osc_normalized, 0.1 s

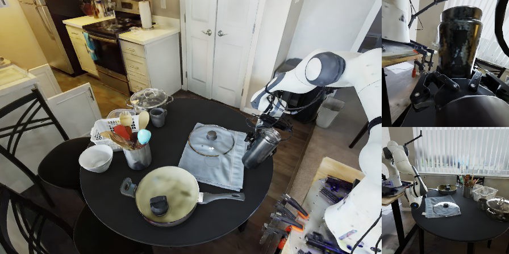R 371 -101 157, -29 96 -1, 92 28 28, 87. Camera 204 552 830, 50 -58 -65, -76 -65 -1

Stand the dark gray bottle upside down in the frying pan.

[0.075, 0.102, 0.065, 0.055, -0.209, -0.013, -0.05]
